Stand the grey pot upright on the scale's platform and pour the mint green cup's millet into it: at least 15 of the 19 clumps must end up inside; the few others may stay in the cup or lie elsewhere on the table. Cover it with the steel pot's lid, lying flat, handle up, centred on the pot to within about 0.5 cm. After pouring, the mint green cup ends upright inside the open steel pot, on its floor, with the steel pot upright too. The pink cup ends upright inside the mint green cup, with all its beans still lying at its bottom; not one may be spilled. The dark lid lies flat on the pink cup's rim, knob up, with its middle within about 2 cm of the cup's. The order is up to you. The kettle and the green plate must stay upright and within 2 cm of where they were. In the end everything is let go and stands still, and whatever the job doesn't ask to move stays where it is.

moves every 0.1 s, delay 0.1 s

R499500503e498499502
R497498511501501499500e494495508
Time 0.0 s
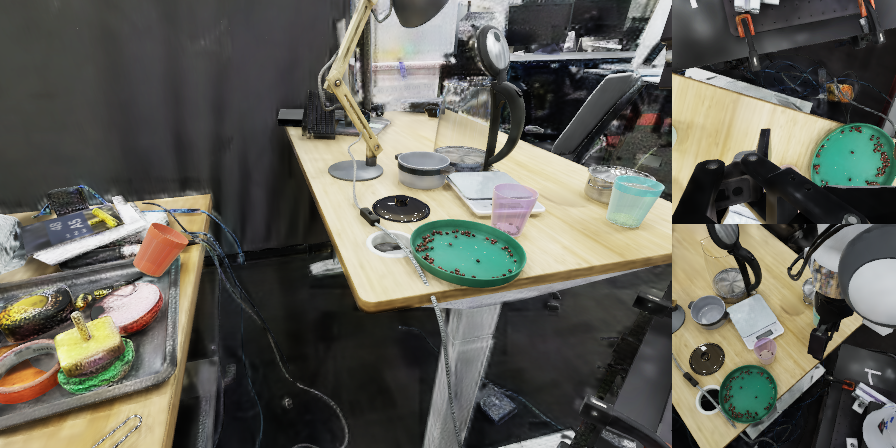C529 R606521366493598480415484449089e658431272

R494497525503501498500e487489517
R489495542506502497500e478483529
R482494560508502495500e468477543
R476496574509502493500e458474556
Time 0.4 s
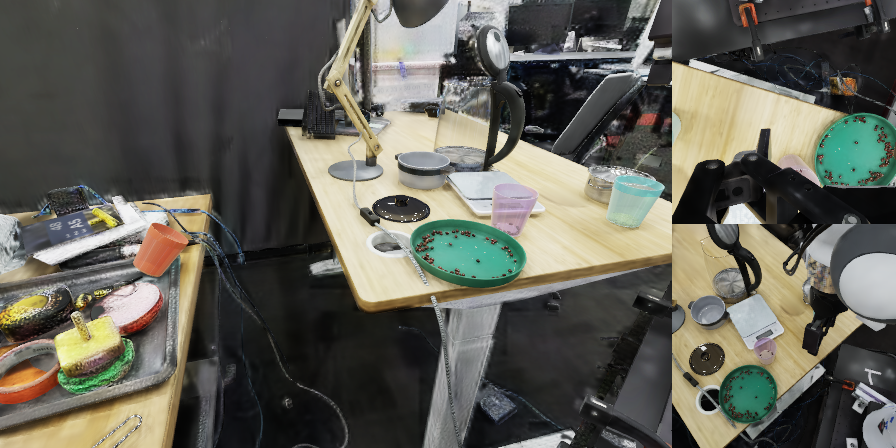C529 R603520375494599486415487449089e653428279

R469500586510501492500e449473569
R461507595510500491500e441477580
R454515602511499491500e436483588
R446524605511499492500e432492594
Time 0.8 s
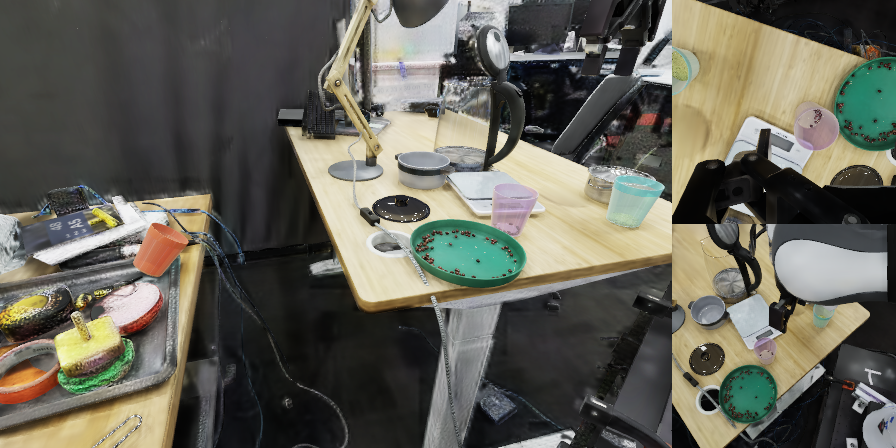C529 R594520396498600496414496448089e642423294

R439533606511498493500e430503597
R434542603510497494500e431514598
R431551599510496496500e433525596
R430558592509495498500e438534591
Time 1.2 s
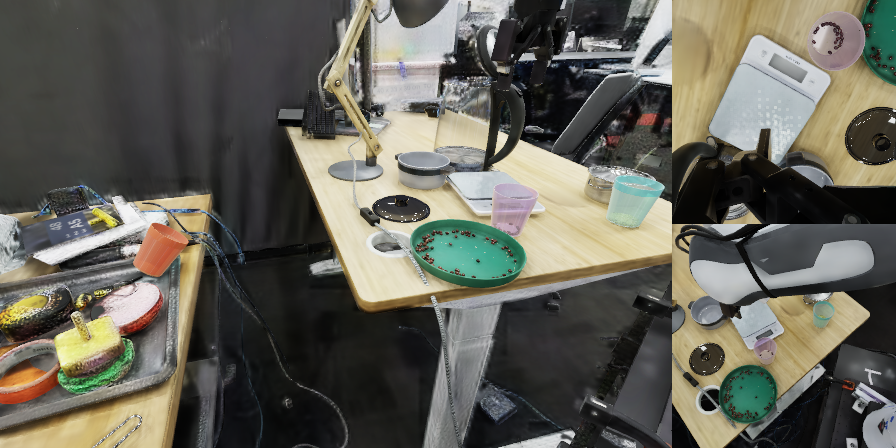C529 R574531422501600506416504446089e625424318

R430563583509495500500e443542584
R431564573508495501500e448547575
R435562562508496502500e455549565
R442557552507497502500e462548555
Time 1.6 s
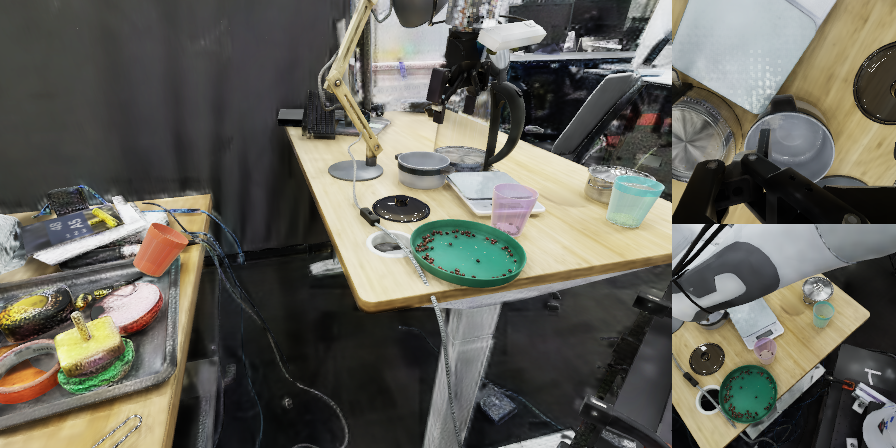C529 R555550442499599513419507441089e610434339

R451549542506498502500e470544545
R461538533505498502500e477537534
R472524526504499502500e485526523
R483510519504500501500e492516514
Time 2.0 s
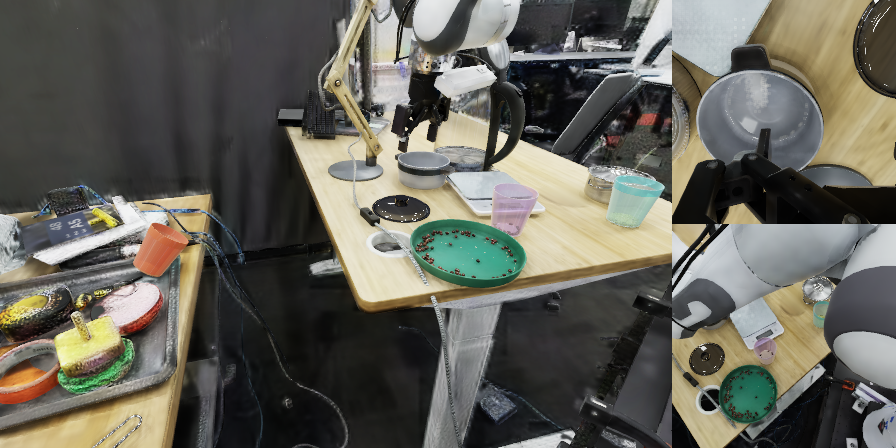C529 R543565450496599516421506439089e602445350

R491501514503500501500
R495496510
R497495508
R498496507
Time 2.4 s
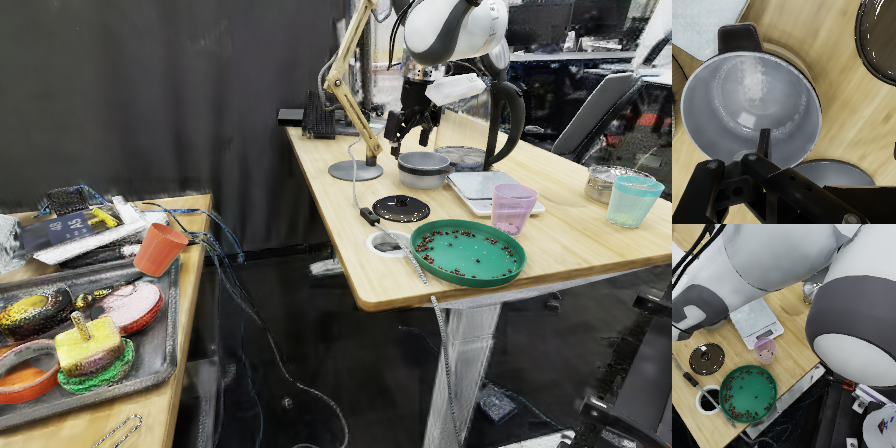C529 R541566451496599516421507439089e600447352

R498497507
R499497506
R499499504
R500500503
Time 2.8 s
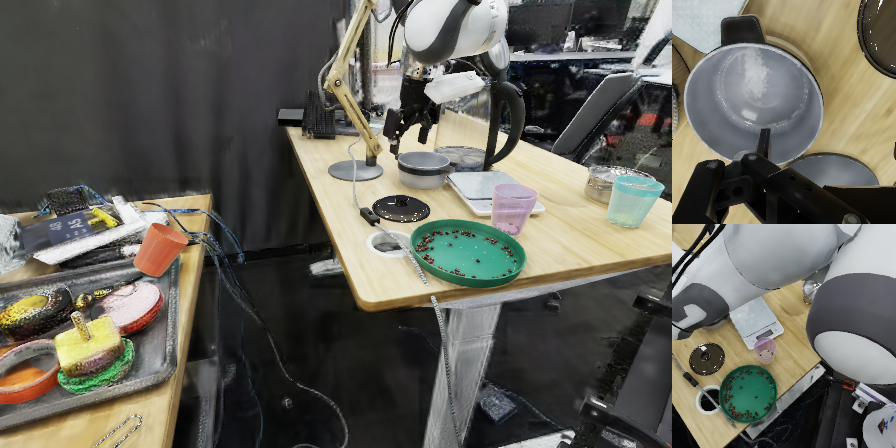C529 R541565453495598518421507439089e601447353

hold
hold
hold
hold
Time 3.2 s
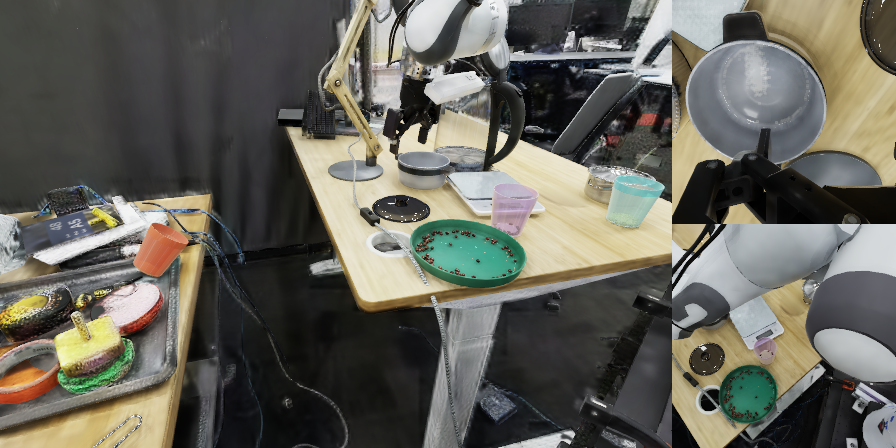C529 R541565453495598518421507440089e601447353

hold
R500503501500500500484
R501507502500500500484
R501518504500500500460
R502528506500500500468
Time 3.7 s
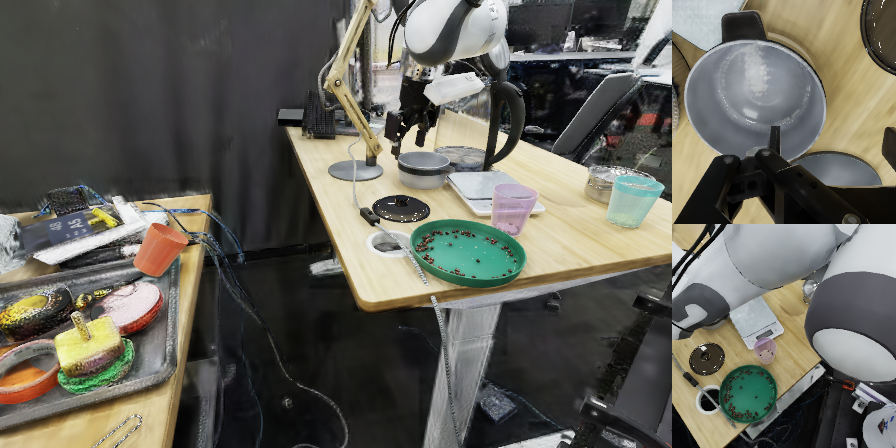C529 R541566453495598518421507440073e600449354

R501533505500500500461
R501535504500500500469
R500528503500500499475
R500520503501500499486
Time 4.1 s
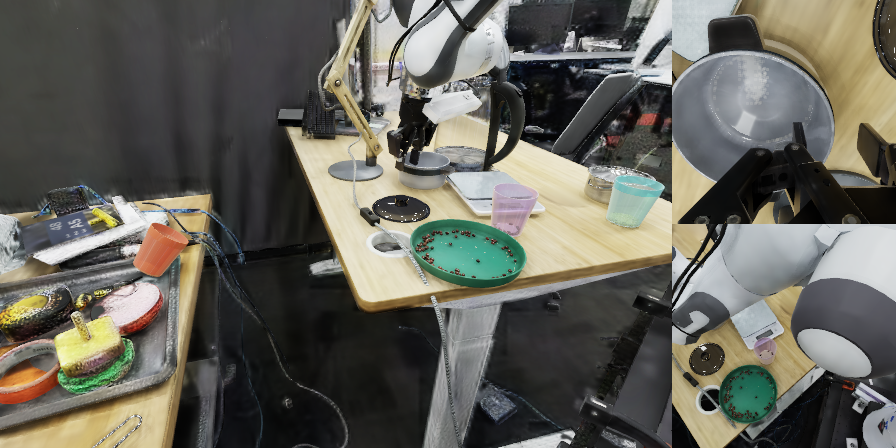C529 R541576454495598518421507440034e599452357

R500510503
R500503503
R501500502
R501498502
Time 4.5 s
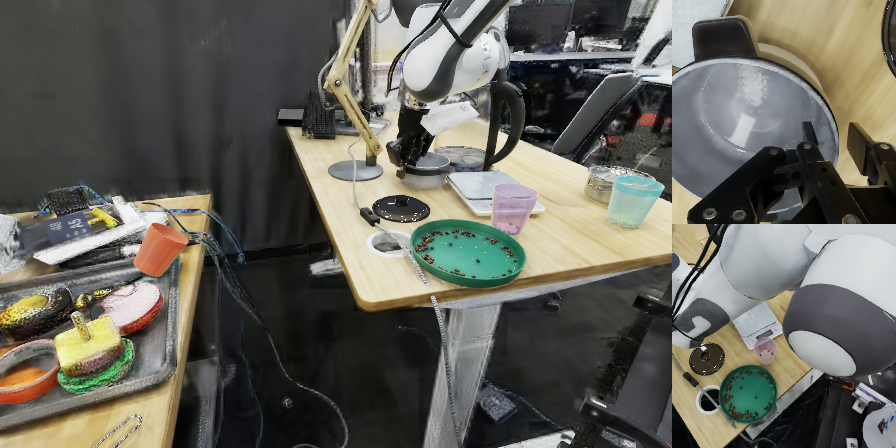C529 R541579454495598518421507440031e598455358

R501499501500500500470
R501499501500500500470
R502499500500500499473
R502499500500500499483
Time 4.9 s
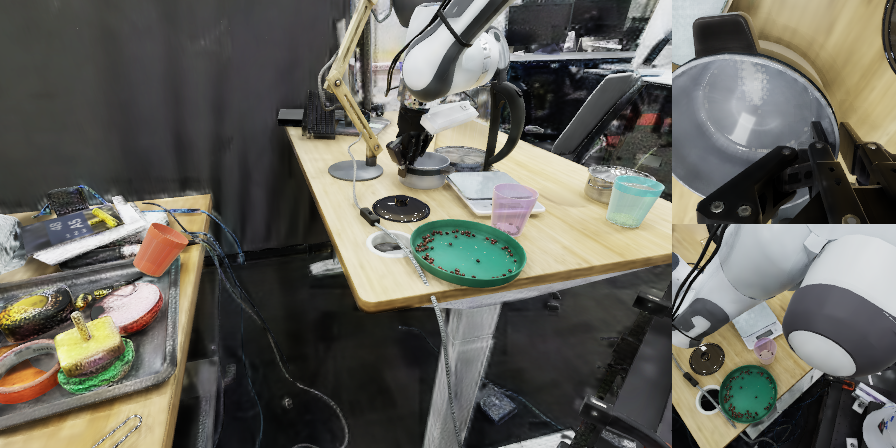C529 R541579455495598518421507440006e598455358

R502500500500500499493
hold
R501496497
R501493494
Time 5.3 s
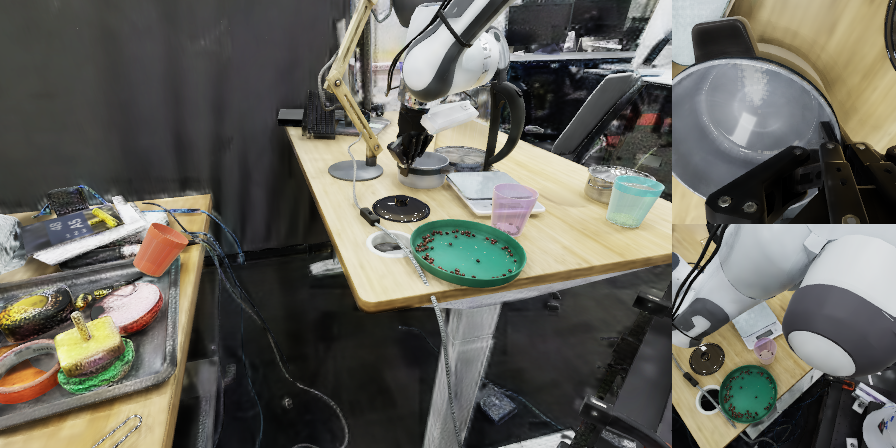C529 R541579455495598519421508440004e598455358

R501486494
R502478494
R504470493
R506464490
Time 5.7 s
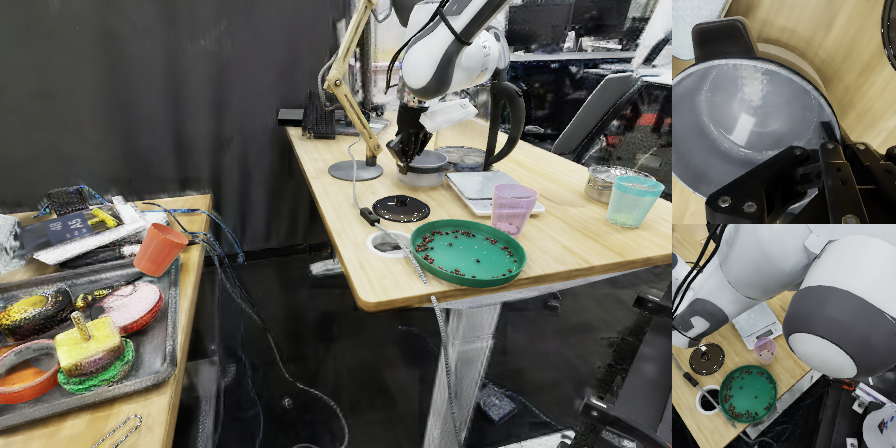C529 R540576456495598520421508440004e598453357

R511463481
R515465472
R524473454
R532481440
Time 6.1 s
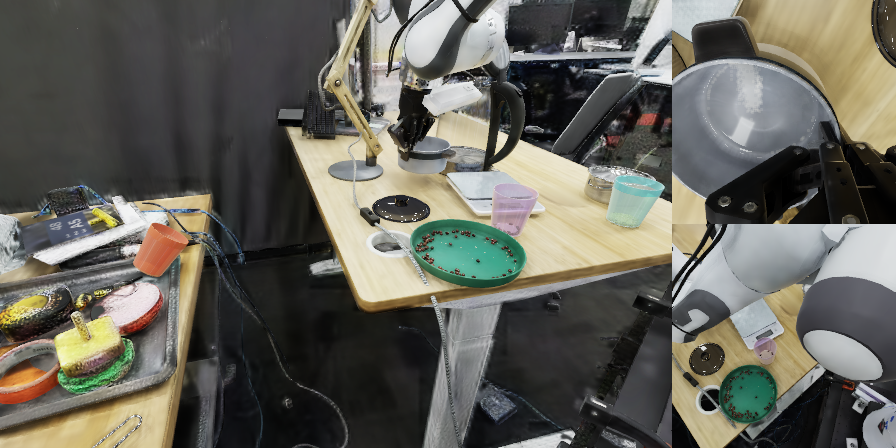C529 R542567451495598520421508440004e602446352

R545488436
R554491439
R566494455
R574495468
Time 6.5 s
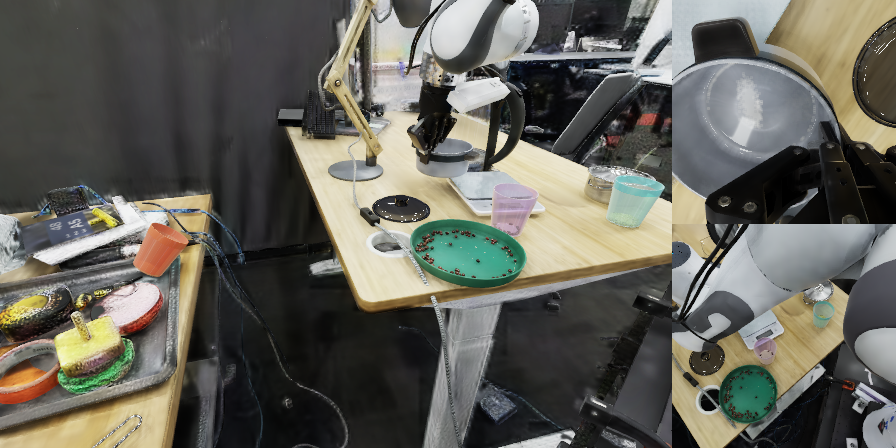C529 R553567439497598518420508441004e607439346

R570497481
R561499488
R539504490
R521508490500498502496
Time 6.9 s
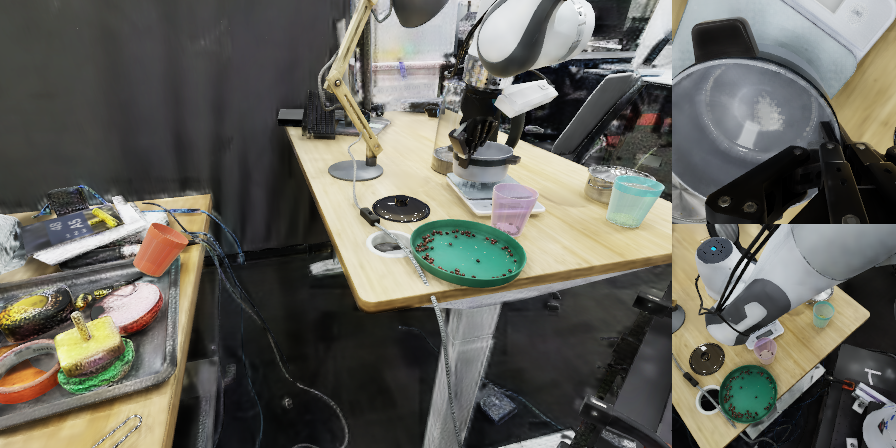C529 R572568437498598518420509441004e613434342

R507510490500498503496
R501510492500498503496
R500507494500498503496
R500505496
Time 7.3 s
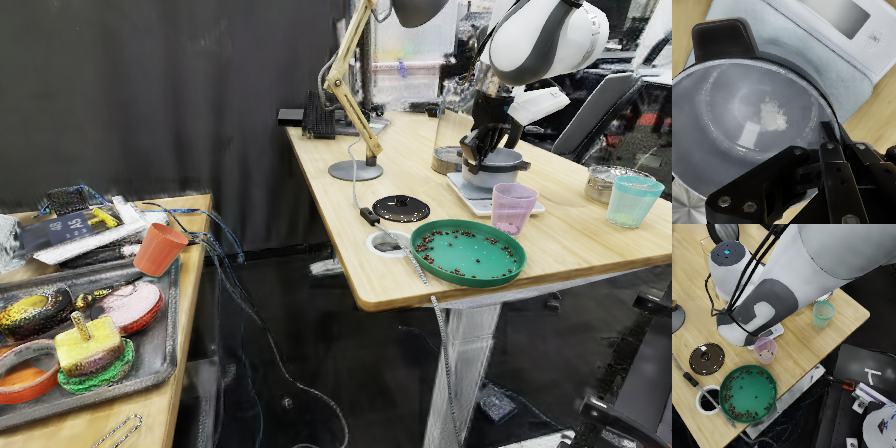C529 R574571435498598518420509441004e614434342

R499502497
R499500497
R500499497
R500499497
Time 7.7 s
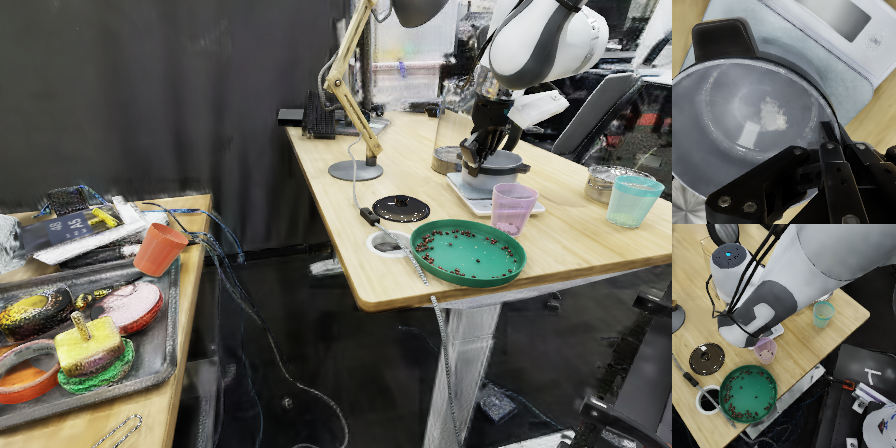C529 R574572435497598518420509440004e614435343

R500499497
R500499497
R499498497
R499498498
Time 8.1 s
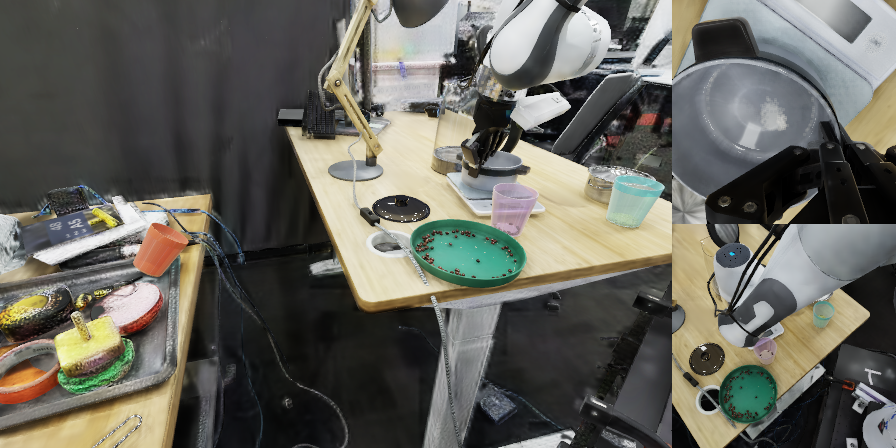C529 R574572435495598518421507440004e614435343

R500497498
R500497499
R501498499
hold
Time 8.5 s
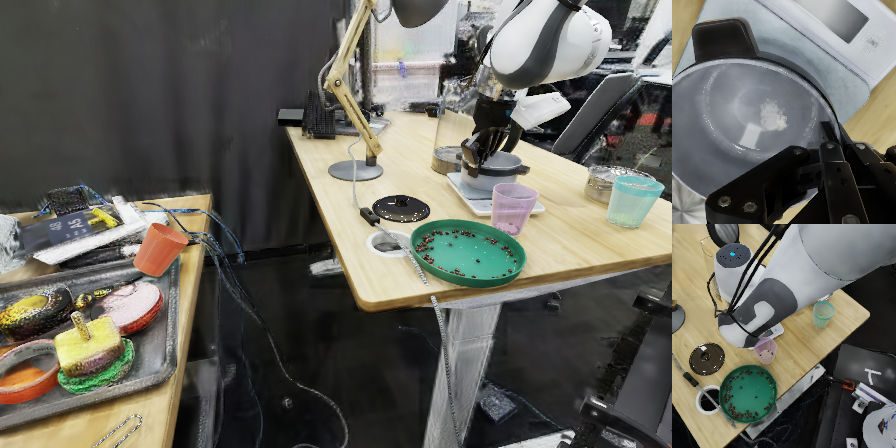C529 R574572435495598518421507439004e614434343

hold
hold
hold
hold
R500500500500500499526
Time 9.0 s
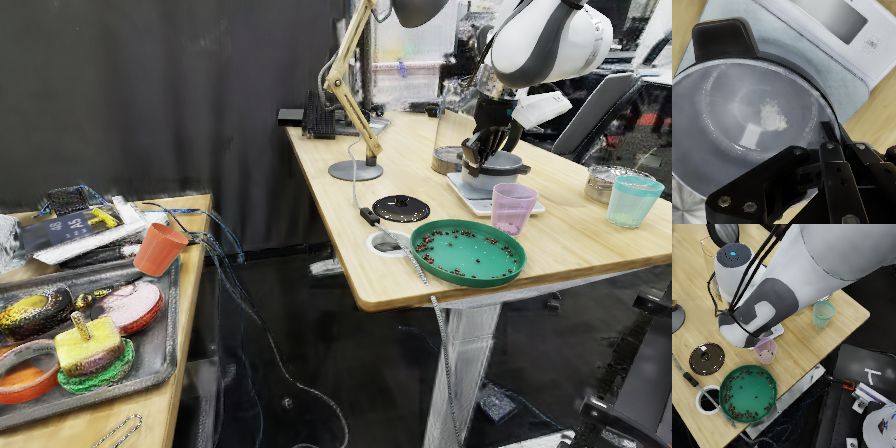C529 R574572435495598518421507439004e614434343

R500500500500500499526
R500500500500500499524
R500500500500500499514
R500497498500500499505
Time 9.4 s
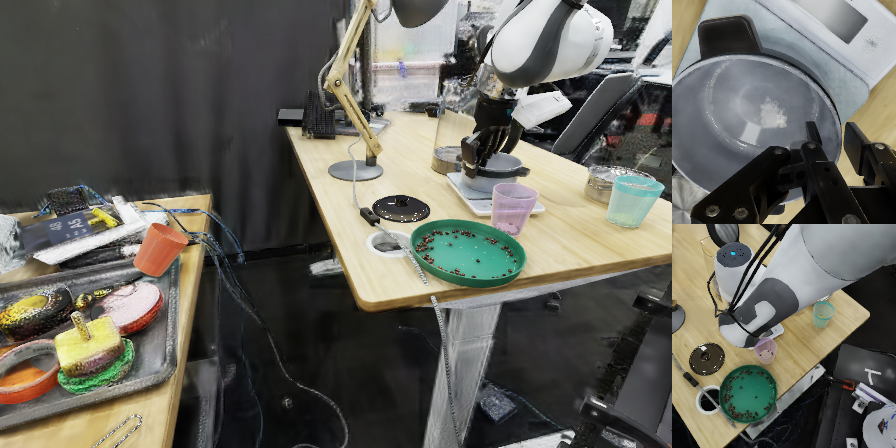C529 R574572435495598518421507439031e614434342

R500494495
R500487495
R501482495
R503472495
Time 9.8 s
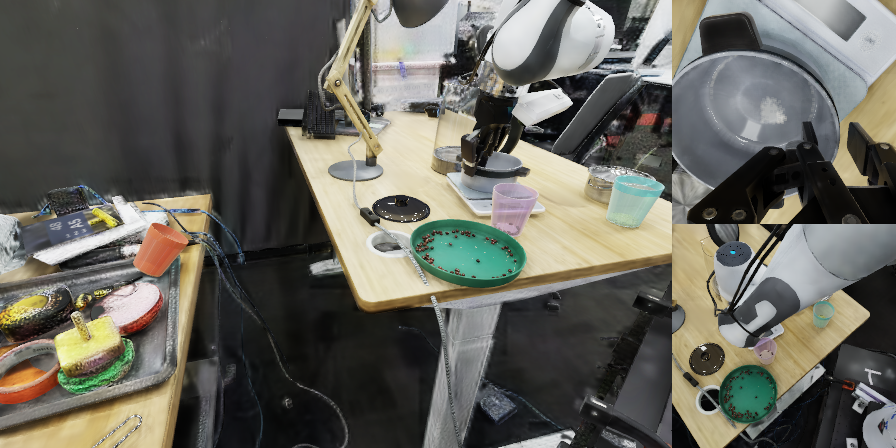C529 R574569435494598519421507439031e615433340

R505465494498501498500
R517463493493503495506
R529464492489506493506
R550469494481510489515
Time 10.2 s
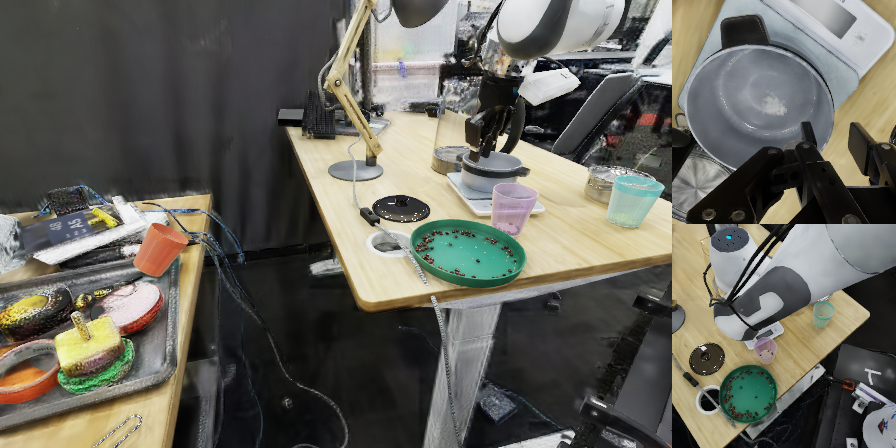C529 R577560433498599515420507440037e618430336

R567475497476514486510
R579483499471516484523
R584491502468518484517
R584499503466518485524
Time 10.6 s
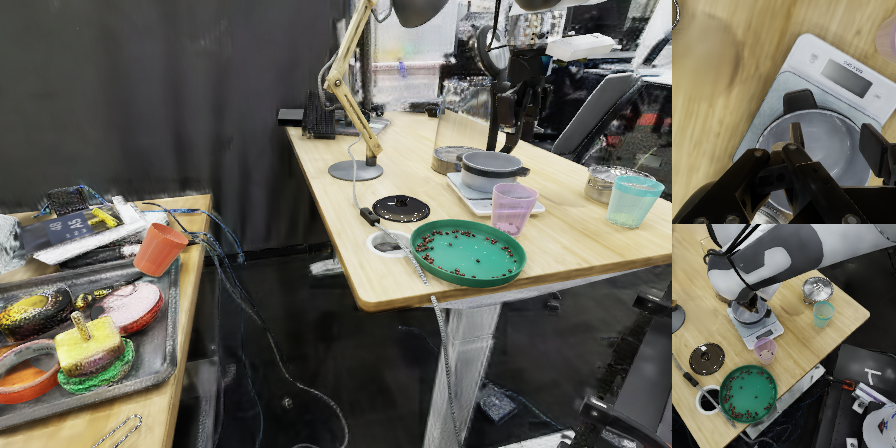C529 R599551428511599488413503450053e621430337

R582505505465518485518
R578511505465517487519
R574514504466516489510
R563517502470514491516
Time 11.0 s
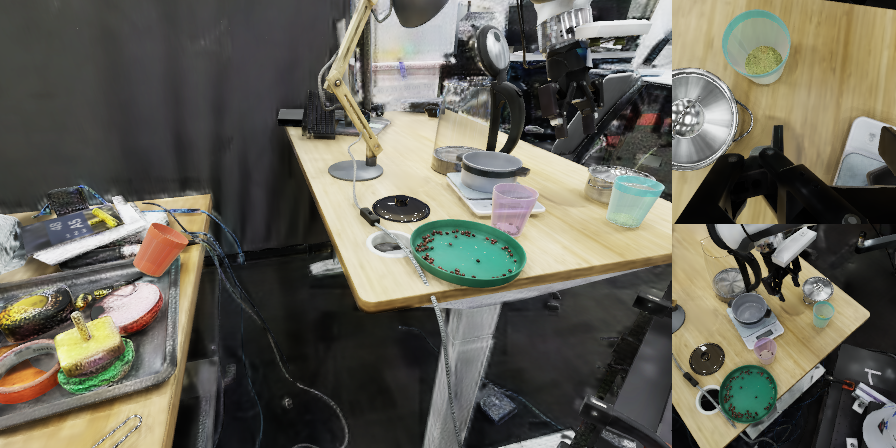C529 R624551425518586453406501466081e623438350

R554519499474512493506
R536521496481509496507
R523521493487506497500
R511518493492503498500
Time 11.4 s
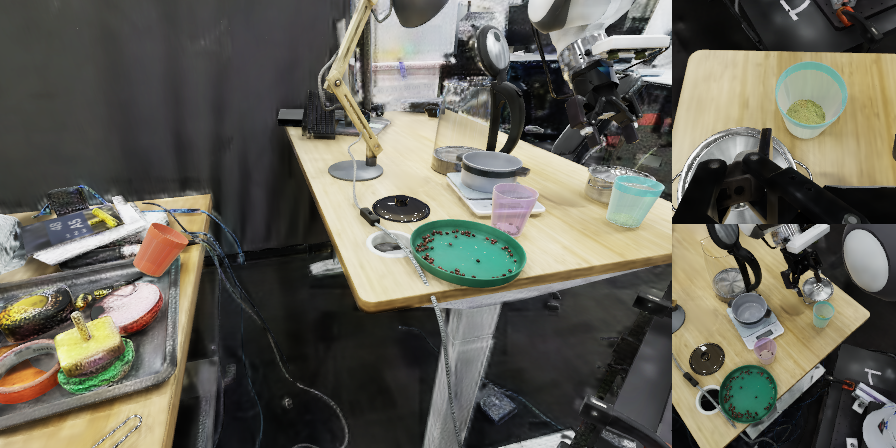C529 R639557422516573434403500476089e625448362

R504513493495502499500
R501507496
R500504498
R500502499
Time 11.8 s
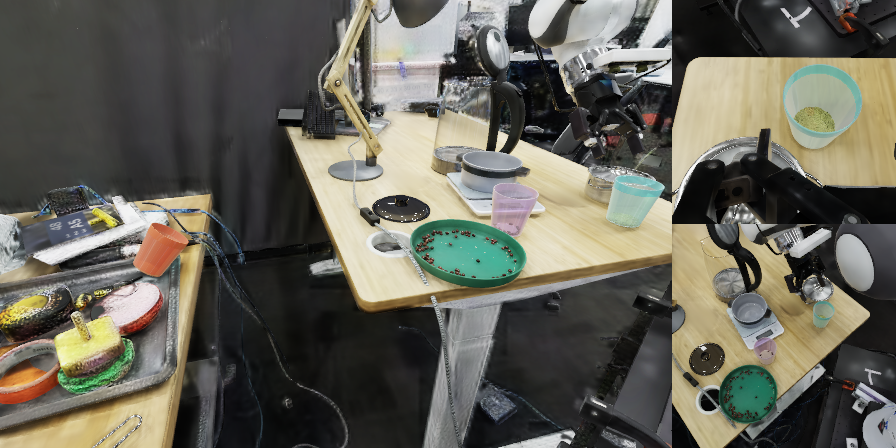C529 R640560421516571432403500477089e625451365

R500502499
R500502499
R500502499
R500502500
hold
R500501502
